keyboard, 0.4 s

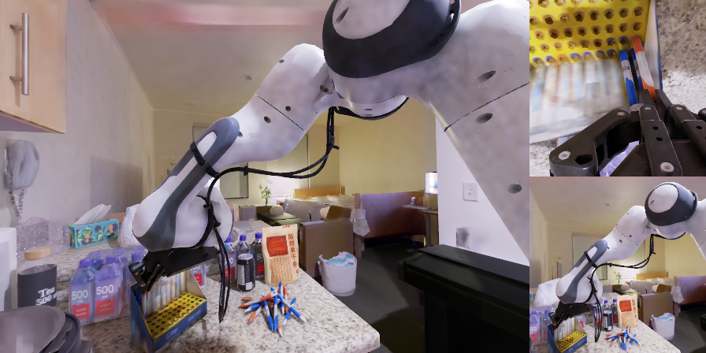R -312 273 513, -51 85 16, -48 -13 -87, 9. Camera 417, 0 -1 100, 100 2 0

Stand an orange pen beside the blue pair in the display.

> f1 s1 z13
